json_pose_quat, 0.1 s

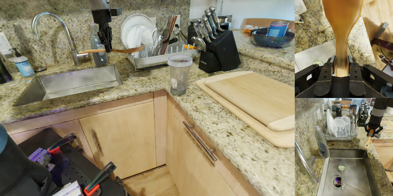R 520 166 346, 1 0 -100, -84 -54 -1, 23. Camera 64 -405 509, 66 52 -54, 59 -81 -6
{"arm": {"position": [0.520, 0.166, 0.346], "rotation": [0.003, -0.877, 0.480, -0.006], "gripper": 0.023}}

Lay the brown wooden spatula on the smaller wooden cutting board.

{"arm": {"position": [0.581, 0.057, 0.382], "rotation": [-0.001, -0.803, 0.596, -0.002], "gripper": 0.000}}
